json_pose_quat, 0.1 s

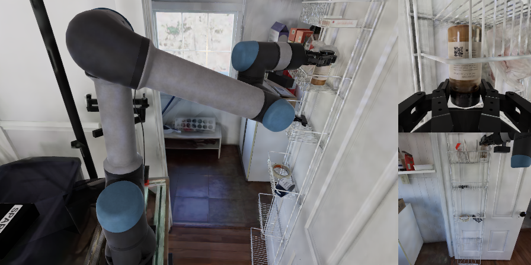R 610 252 539, 97 23 -6, -23 97 0, 43. Camera 167 -381 672, 8 85 -53, 100 -8 2
{"arm": {"position": [0.610, 0.252, 0.539], "rotation": [0.681, -0.085, 0.723, 0.079], "gripper": 0.043}}

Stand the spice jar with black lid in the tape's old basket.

{"arm": {"position": [0.608, 0.252, 0.573], "rotation": [0.686, -0.083, 0.718, 0.081], "gripper": 0.003}}
